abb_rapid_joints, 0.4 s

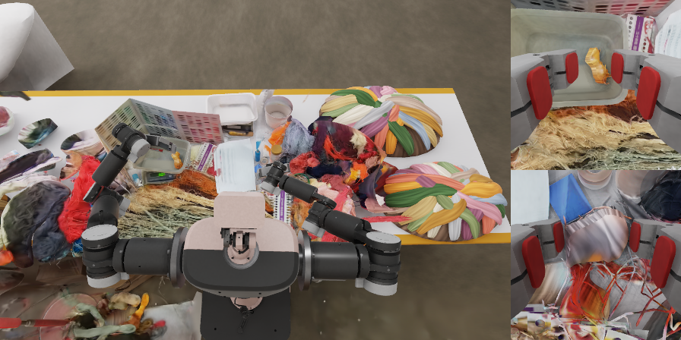R joints -54 120 -148 30 -1 -59 -129, 550 -101 25, 36 7 -93, 19 -98 0, 89. L joints -134 -69 128 -94 -35 94 -31, 576 392 224, 38 -10 -92, -17 -98 4, 46. Camera -170 -33 1473, 46 0 -89, 2 -100 1
T_ROB_R: MoveAbsJ [-54.5,119.8,-148.0,29.9,-1.0,-58.9,-128.8], vmax, fine, tool0;
T_ROB_R: g_MoveTo 88.6;
T_ROB_L: MoveAbsJ [-134.1,-68.6,128.2,-93.5,-35.0,94.1,-31.4], vmax, fine, tool0;
T_ROB_L: g_MoveTo 45.7;

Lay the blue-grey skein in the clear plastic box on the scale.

T_ROB_R: MoveAbsJ [-55.6,119.5,-148.5,31.8,-1.8,-60.1,-128.1], vmax, fine, tool0;
T_ROB_R: g_MoveTo 83.8;
T_ROB_L: g_MoveTo 45.6;
